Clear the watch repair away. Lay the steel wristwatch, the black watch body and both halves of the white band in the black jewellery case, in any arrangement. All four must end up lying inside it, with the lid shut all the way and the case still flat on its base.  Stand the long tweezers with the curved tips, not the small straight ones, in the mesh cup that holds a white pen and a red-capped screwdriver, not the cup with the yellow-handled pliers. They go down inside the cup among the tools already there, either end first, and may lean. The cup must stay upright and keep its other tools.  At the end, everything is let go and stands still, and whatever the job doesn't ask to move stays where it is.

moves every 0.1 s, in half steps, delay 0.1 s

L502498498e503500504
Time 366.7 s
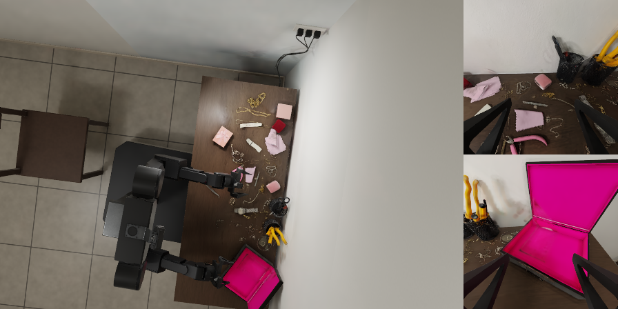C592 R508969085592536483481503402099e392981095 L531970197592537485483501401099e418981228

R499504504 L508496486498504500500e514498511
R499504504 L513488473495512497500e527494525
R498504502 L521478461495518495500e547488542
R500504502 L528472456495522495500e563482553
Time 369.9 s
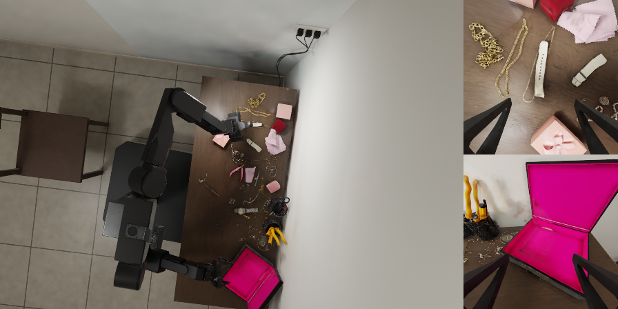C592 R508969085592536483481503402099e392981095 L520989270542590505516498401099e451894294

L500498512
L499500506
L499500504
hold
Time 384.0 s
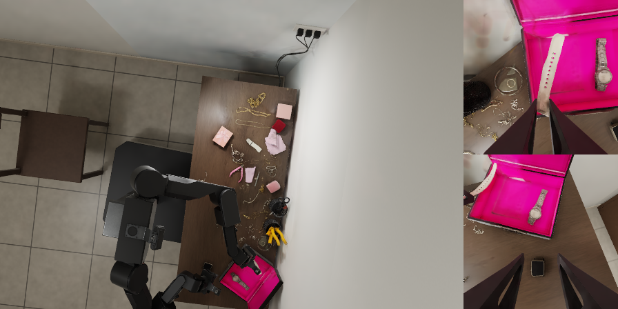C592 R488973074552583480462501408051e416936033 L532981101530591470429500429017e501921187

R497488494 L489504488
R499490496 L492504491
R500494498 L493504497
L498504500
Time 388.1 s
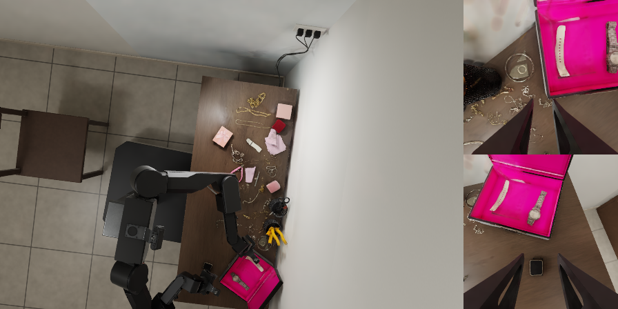C592 R487972073553582479462500407051e415935032 L530980119527590466424498435029e503921209

L504486628500518498500
L504486626500520498500
L506484627499520496500
L507486631499518496500
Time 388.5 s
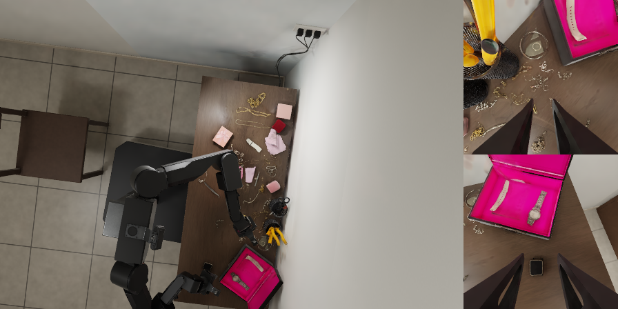C592 R487972073553582479462500407051e415935032 L530980140523589462416498446029e502918231

L507488631500514498500
L507488629500514498500
L506488627499508496505
L509490631501498496505
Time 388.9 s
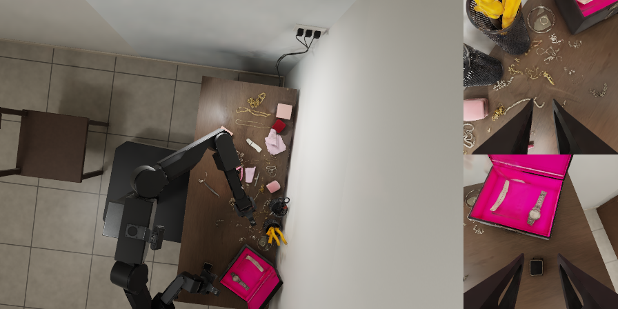C592 R487972073553582479462500407051e415935032 L529979163519589457410498457030e495912253

L507494631502490498506
L505496629500484498500
L500500628500478498500
L494506629500472500500
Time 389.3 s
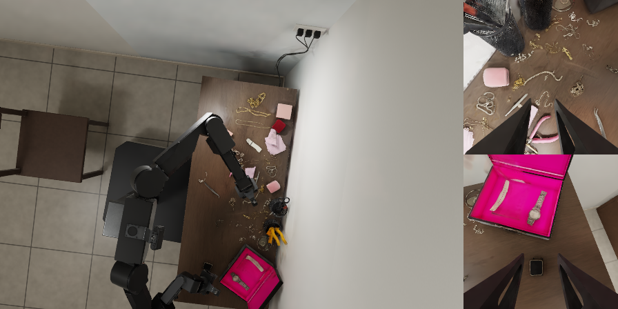C592 R487972073553582479462500407051e415935032 L531978190525588459414501449036e483905271

L490510626500472502505
L492506626500472500505
L498500627500470498506
L496502629498468500500
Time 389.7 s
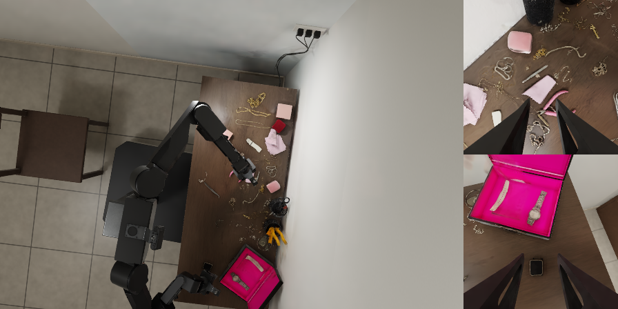C592 R487972073553582479462500407051e415935032 L530981211532587463423501436040e473901281

L496510627498468500500
L498518629500468500500
L500530626502468500500
L502538624502468500500
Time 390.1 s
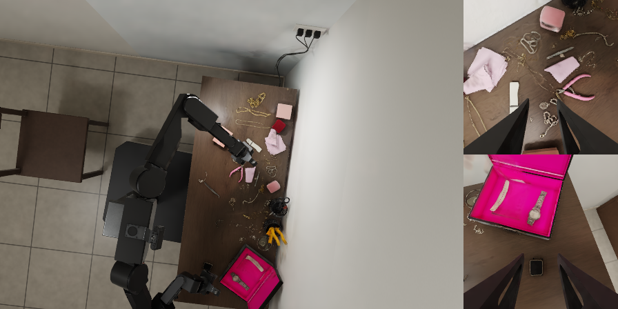C592 R487972073553582479462500407051e415935032 L529983231539586467436499423043e463898288

L499542602500472502500
L499540588502476502500
L498528564502484502500
L493522550503488504500
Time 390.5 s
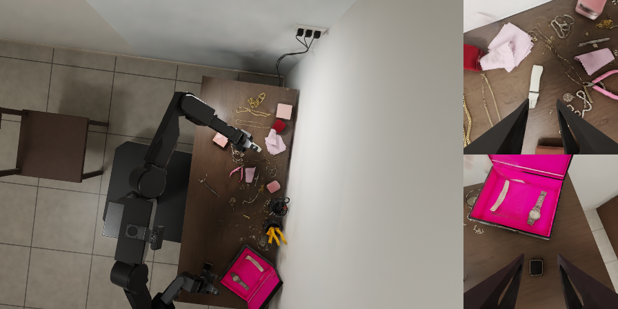C592 R487972073553582479462500407051e415935032 L530990246544586473449499414043e460898290

L499508535502492502500
L497504525502494502500
L496500519
L495502517
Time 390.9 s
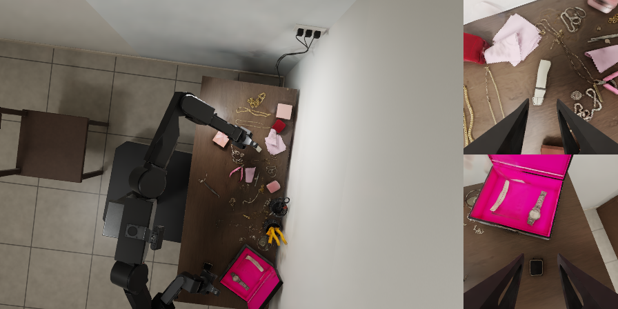C592 R487972073553582479462500407051e415935032 L531992249544586475451499413043e459898290

L495500517
L495500517
L497500517
L498500511
hold
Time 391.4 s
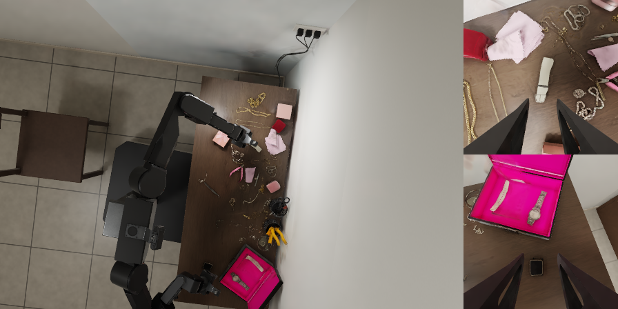C592 R487972073553582479462500407052e415935032 L530992252544586476453500412043e459897290

hold
hold
L502510500
L506522497
L508538498
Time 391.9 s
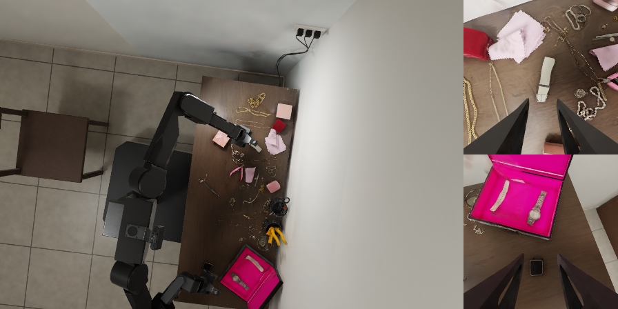C592 R487972073553582479462500407052e415935032 L530992253545586476453500412043e459898290

L511546492
L510542480498502500500
L509536482
L506522487
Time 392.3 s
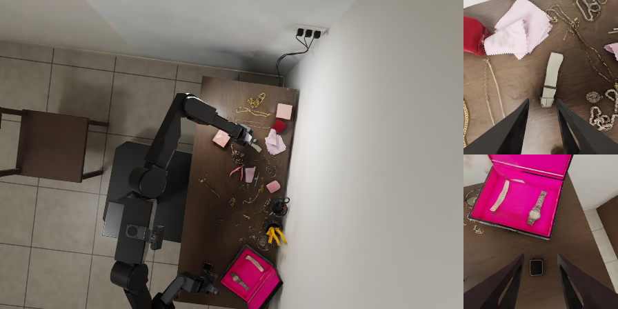C592 R487972073553582479462500407051e415935032 L532999253545586477454500411043e462901289

L504516489
L503508485
L503508483
L503506483
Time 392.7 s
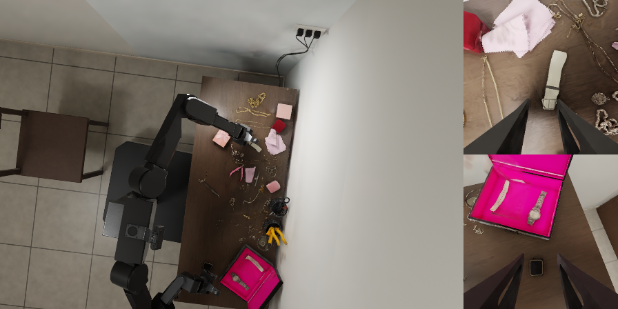C592 R487972073553582479462500407052e415935032 L532999254545586477455500411043e463902288

L503506483
L501506484500502500495
L503506483500502500495
L501504484498504500492
L500502490498502500492
L500500500500500500492
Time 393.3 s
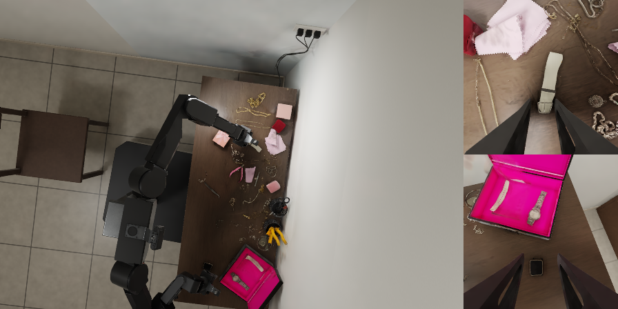C592 R487972073553582479462500407052e415935032 L532999252545586476454499411034e463903287

L500500500500500500492
L500500500500500500492
L500500500500500500492
L500500500500500500492
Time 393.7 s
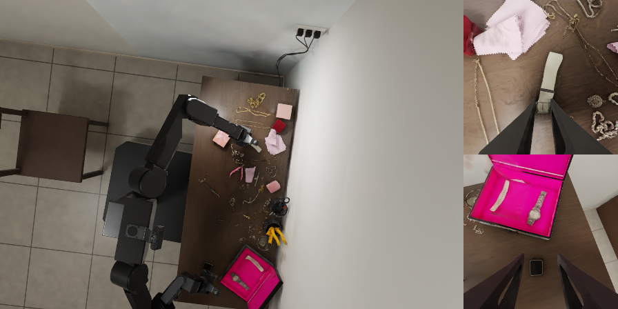C592 R487972073553582479462500407052e415935032 L532999252545586476454499411021e463903287

L500500500500500500492
L500500500500500500493
L500500500500500500493
L500500500500500500495
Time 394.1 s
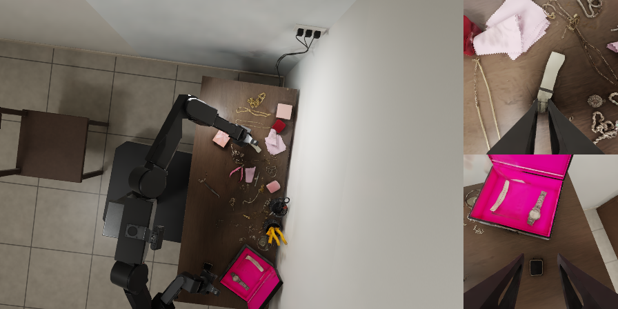C592 R487972073553582479462500407052e415935032 L532999252545586476454499411014e463903287

L500500500500500500494
L500500500500500500506
hold
L496480503
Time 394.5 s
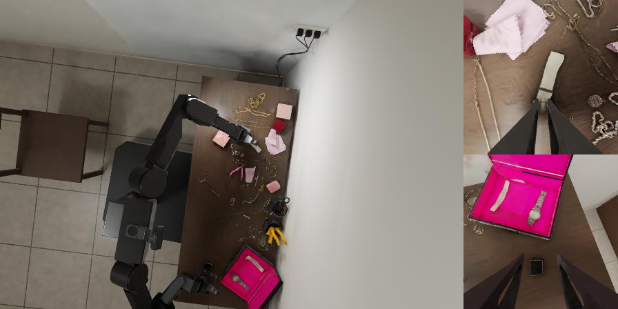C592 R487972073553582479462500407052e415935032 L532999252545586476454499411014e463903288

L493460505
L493434505
L492416514
L508418509498498492500
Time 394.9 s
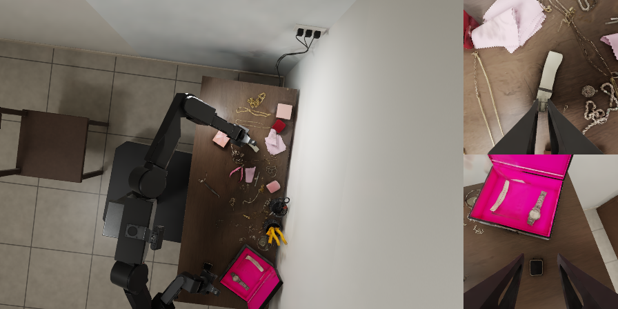C592 R487972073553582479462500407052e415935032 L527996253541588477453499412013e460900289

L510436500497498493500
L507462493
L509472496
L513474502
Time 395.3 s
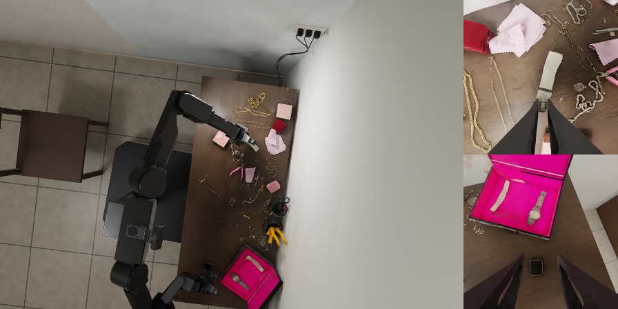C592 R487972073553582479462500407052e415935032 L527991253543587477453499412013e457896291

L513476504
L513476504
L513476504
L509482504
L502492502
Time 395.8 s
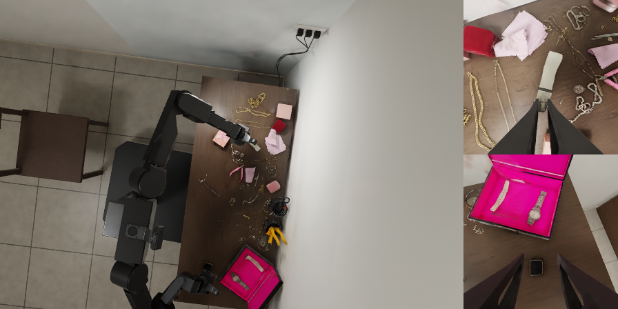C592 R487971073553582479462500407052e415935032 L529989254544587477454500411013e456895292

L502496498
L502496498
hold
hold
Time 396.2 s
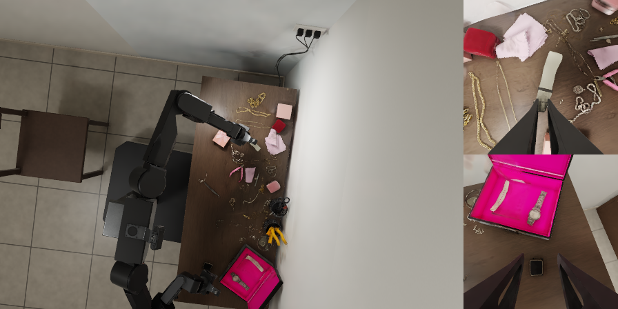C592 R487971073553582479462500407052e415935032 L529988253545586476454500411013e456895292

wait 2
L500484480502510500500
L500468457502518500500
L502456426500528498500
L499460411500532498500
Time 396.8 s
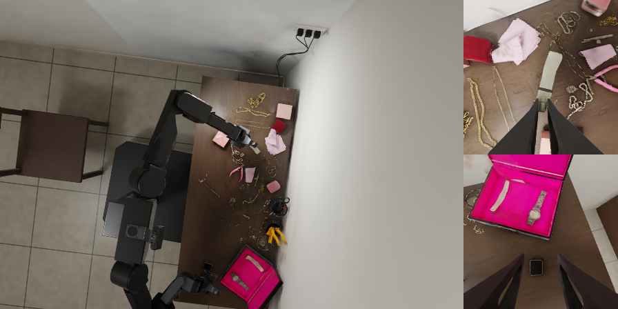C592 R487971073553582479462500407052e415935032 L529984249542587474448500415013e456894292

L499470390500538498500
L500476372498542498500
L500488351498544498500
L498496354498544500500
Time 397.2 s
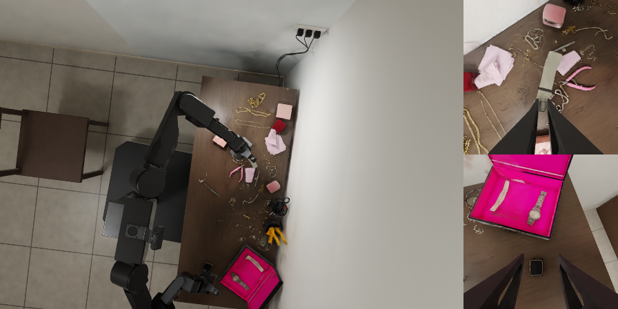C592 R487971073553582479462500407052e415935032 L528978228534587465427501432013e462896288

L497502356498544500500
L500502362500544498500
L498504364500542500500
L501506367502540500500
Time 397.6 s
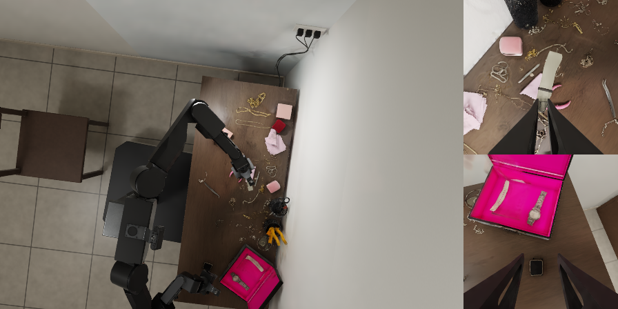C592 R487971073553582479462500407052e415935032 L526976201521587455410499456013e475901279

L504508371502538500500
L502510373502538500500
L504512375504530499500
L504512375504524499500
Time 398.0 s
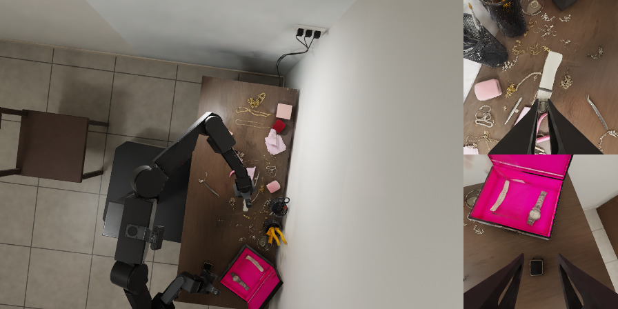C592 R487971073553582479462500407052e415935032 L526976179510587451402499478013e487906266

L500510372502516500500
L502510373502508500500
L498510374502500502500
L498510372502496502500
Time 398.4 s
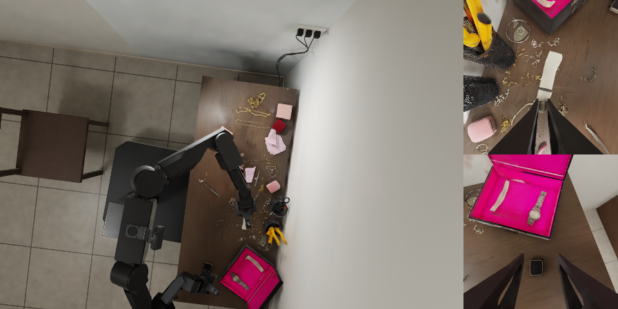C592 R487971073553582479462500407052e415935032 L526976156507587452401500486013e498910248

L493508369502496500500
L495508369502494500500
L493506367500494502500
L495506369500494502500
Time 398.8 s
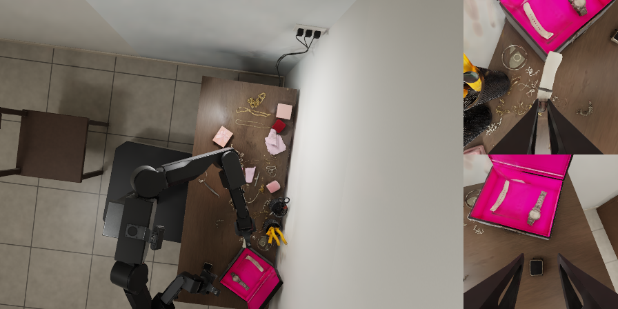C592 R487971073553582479462500407052e415935032 L526977131509588453402500481013e504914228

L497506370502494500500
L500506372502492500500
L499514380502492500500
L501524388504492501500
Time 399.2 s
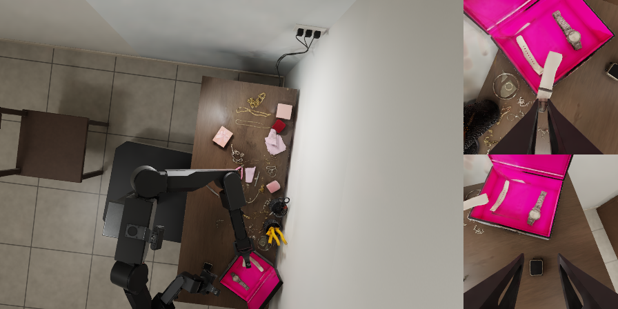C592 R487971073553582479462500407052e415935032 L525977107511588453403500476013e505916205

L503540408504492501500
L501554422504490499500
L501566451504492501500
L494576469505494503500
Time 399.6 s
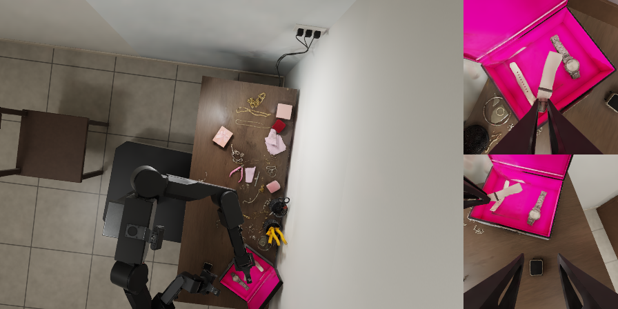C592 R487971073553582479462500407052e415935032 L527980089514587454404500471013e502917185

L493572487507496503500
L491560494506498501500
L491538494
L487530494
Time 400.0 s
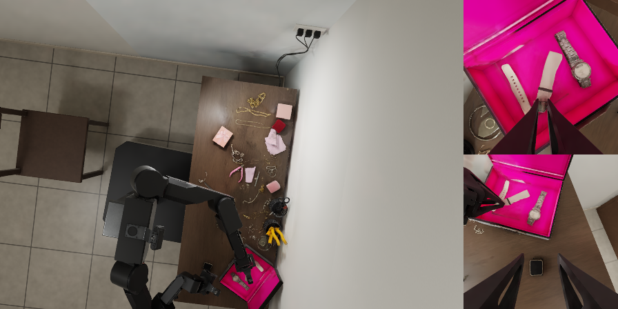C592 R487971073553582479462500407052e415935032 L528988087515588455405499468013e499919179

L482524493
L482522493
L480522492502502500516
L480522494502502500516
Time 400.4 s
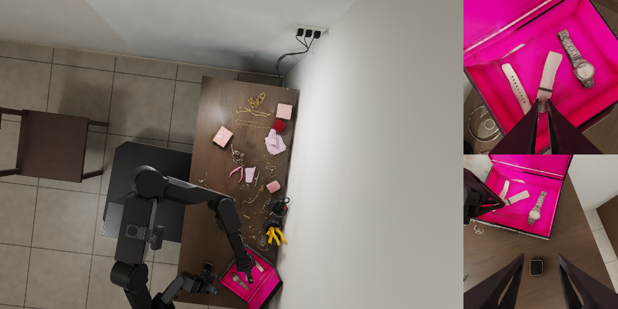C592 R487971073553582479462500407052e415935032 L528989087515588455405500467015e499920178

L478522494502504502511
L482516493
L495506497
hold
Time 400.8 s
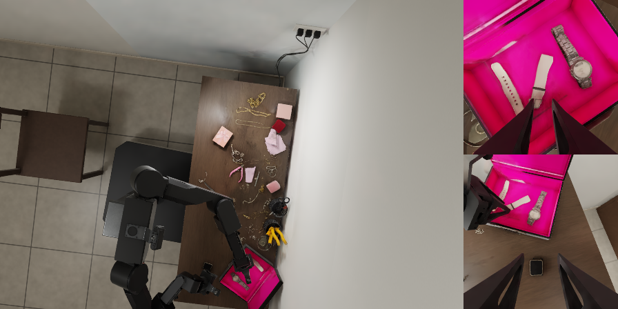C592 R487971073553582479462500407052e415935032 L526992086514589456405499469027e498921177

hold
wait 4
R495508505503500504505 L500478502
R491514508503500507505 L500456502
R488518511504500511507 L492444512502498502500
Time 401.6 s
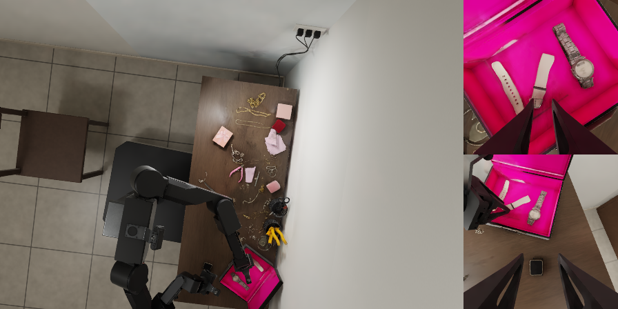C592 R487972073552583479462501407054e415935032 L525992086514589457405500468028e498921177

R488522511507500513505 L494442530505494503500
R490522512507500513505 L492446554505490505500
R488526512505500513500 L485452568507488507500
R488528512505500515500 L467462584508490511500
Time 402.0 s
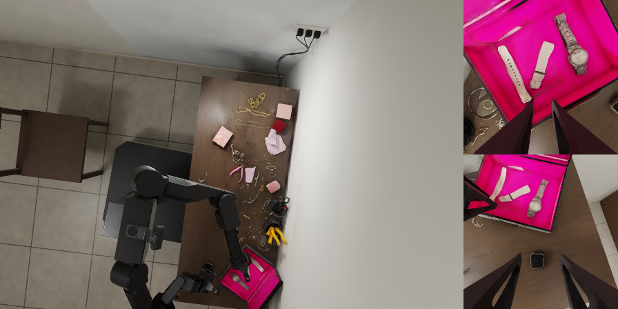C592 R484974075546587483462501407060e416935032 L522986095514593465408499461028e501919185

R487534515507500517500 L459462592508490511500
R489536516507500517500 L456470600510490510500
R487536519508502519500e520502506 L455480604510490510500
R485538519508500519500e523500506 L451488603512488512500
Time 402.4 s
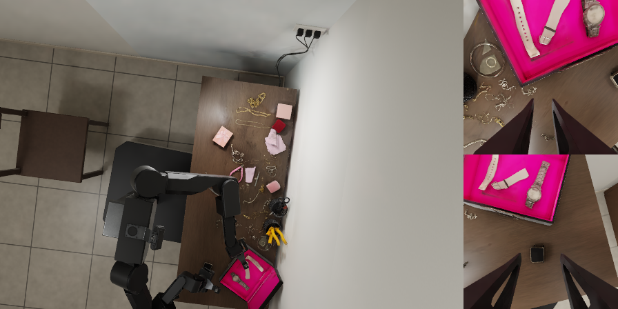C592 R481979077535593487462502408060e417935033 L515983116510597477414497450028e504919202

R489536516505498517500 L446494608515488513500
R485538515505500517500 L446496608514490511500
R485540517506500519500 L446498610513490514500
R486536521508500519500 L444502613513488514500e500472575
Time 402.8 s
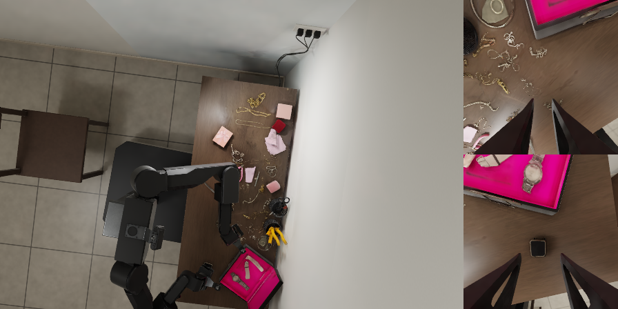C592 R478983079527596490462501408060e419934033 L508983135506599487419497441028e505918215

R489532516505500517500e521498504 L445504615515486513500e500466571
R492528514505500513500e523494504 L451502613518490511500
R496524509502500510500 L461496605514488510500
R491526508502500512500 L464508601514488510500
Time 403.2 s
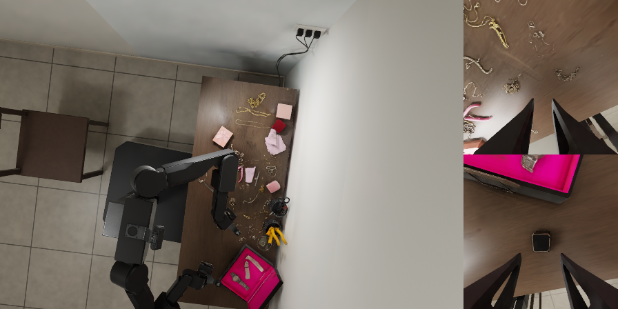C592 R476987081517598495462502407060e421934033 L498986157497600499427497432028e503916228

R490526510504500511500 L458522600514486511500e490480555
R492524512504500509500 L463526581512488512500e491484540
R494520511503500507500e517498503 L472524568512494508500
R494520511503500507500e519494502 L488510543505494503500
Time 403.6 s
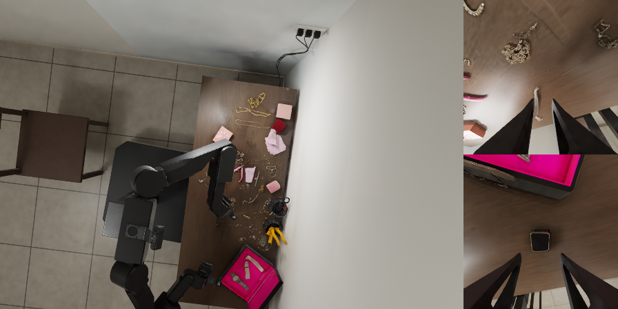C592 R474991083511599498462502408060e422934034 L491992175489599509434499425028e501915237

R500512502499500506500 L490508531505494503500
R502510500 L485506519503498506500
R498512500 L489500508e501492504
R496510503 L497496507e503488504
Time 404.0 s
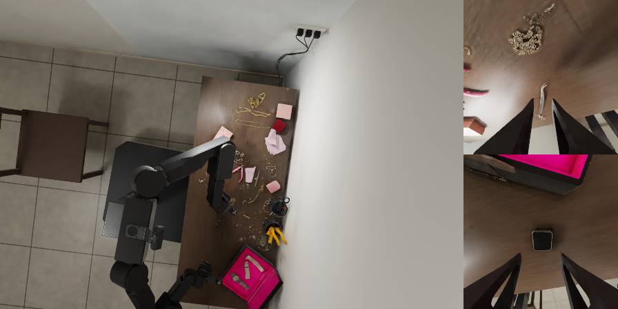C592 R475991083510599498462502408060e423933034 L490994178487599510436500424028e500915240

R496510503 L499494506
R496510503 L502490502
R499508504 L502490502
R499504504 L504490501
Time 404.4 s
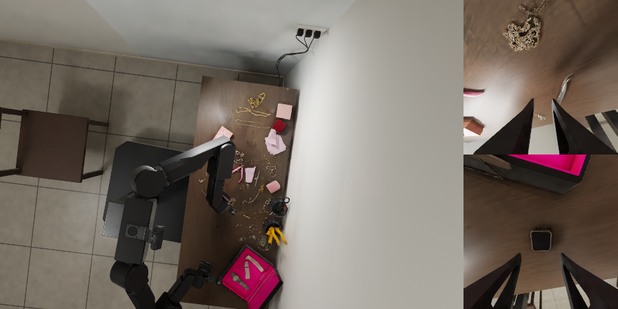C592 R474992082509600497461501408060e424933034 L489995179486598511435500424028e500915240

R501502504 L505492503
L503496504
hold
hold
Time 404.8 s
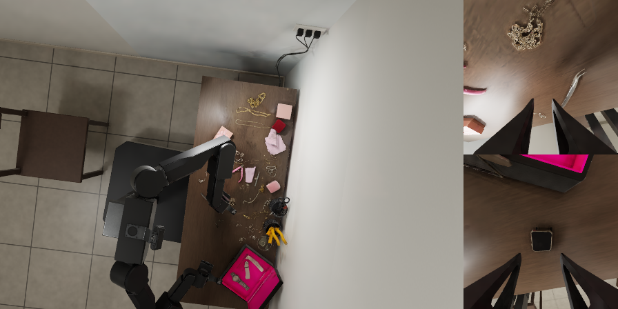C592 R474992083509600498461501408060e424933034 L489994179487598511436500424028e501914239

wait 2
R502506500 L495500483503502504500
R504514499 L488502468507502507500
R504520497 L483506442511506512500
R505522495 L479510425513508514500
R499528494500500502500 L487516435512506510500e523494400
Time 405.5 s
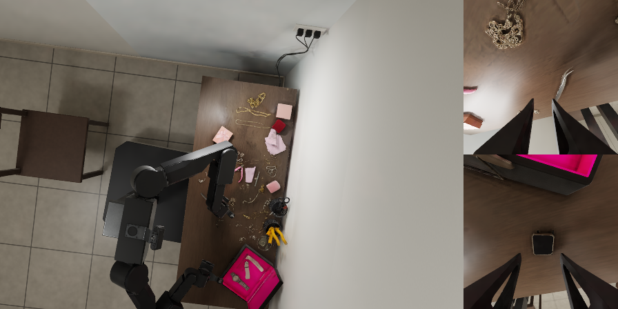C592 R475995083508600497463501407060e424934035 L485994172478596518433499425028e503915231

R503528493 L491520451510504508500e516490415
R503526493 L506526477506504499500
R503522495 L500534490
R501520496 L494540501
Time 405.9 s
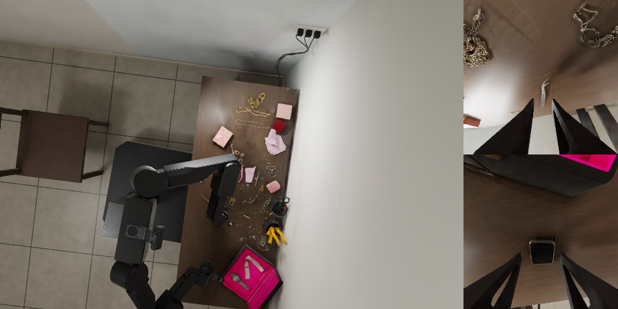C592 R476999082508600497463500407060e423936035 L484996166475595521432499426028e505914219

R501516496 L490542502
R497512496 L488536502e499514482
R498508498 L491524498e501506482
R498506498 L493512495
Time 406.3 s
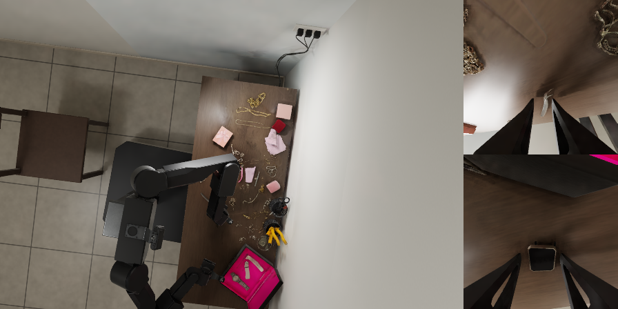C592 R477999082508600497463500407060e423937036 L482999168474594522433499426028e505916219

R498504498 L500506490
R498504498 L502506487
L502506487
R496504499500500500495 L502506489500502500495
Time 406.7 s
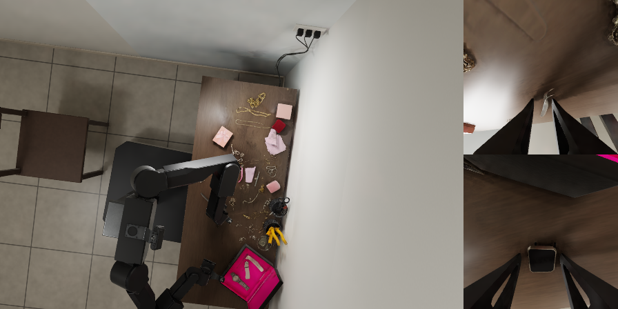C592 R477999082508600497463500407060e423938036 L482999168474594523433499426028e505916219

R496502501500500500495 L502506489500502498495
R500500500500500498492 L500504490500502498492
R500500500500500498492 L498504490498502498492
R500498500500500500492 L498504492498502500492
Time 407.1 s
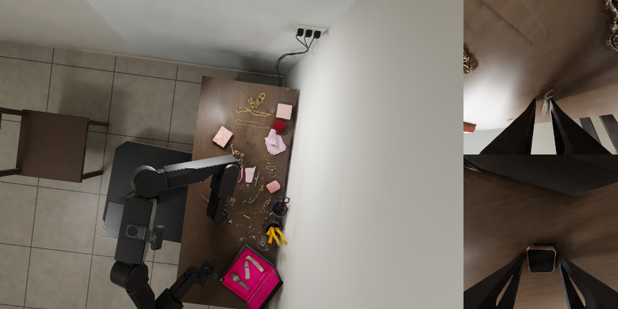C592 R476999082508600497462501407052e422938036 L482999167474594523433500426020e505916218

R498498500500500500492 L497504496500500500492
R500498500500500500492 L500502498500500500493
R500500502500498500492 L498502498500500500495
R500500500500498500492 L500502502500500500495
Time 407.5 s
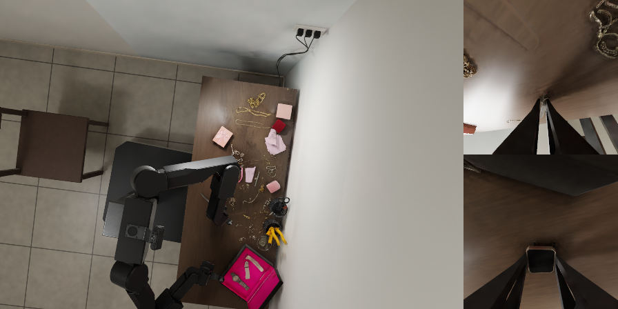C592 R476999082508600497462501407040e422938036 L483999166475594522432499426008e505916217

R500500500500500500492 L498502502500500500495
R500498500500500500495 L499502504502498500495
R500500500500500500495 L498502502500500500495
R500500500498500500506 L498502502500500500495
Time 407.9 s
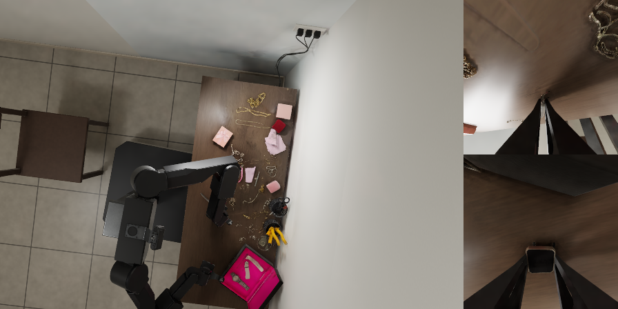C592 R477999082508600497463501407038e423938036 L483999166475594522432500426006e505916217

R496480501 L502482500500500500506
R494458503 L504462497
R495434505 L509438492
R492422502 L514418487
